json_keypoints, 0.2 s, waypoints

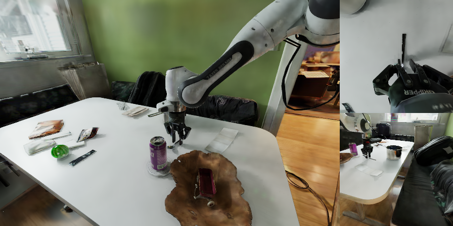R 669 183 20, -4 2 -100, -96 -26 4, 37. Camera 245 564 447, 70 -56 -43, -63 -77 -3
{"arm": {"points": [674.5, 180.6, 140.2, 697.1, 190.6, 19.3, 641.8, 175.4, 21.3]}}

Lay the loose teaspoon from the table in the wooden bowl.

{"arm": {"points": [679.3, 181.1, 132.9, 703.8, 188.5, 12.7, 652.3, 174.7, 13.1]}}
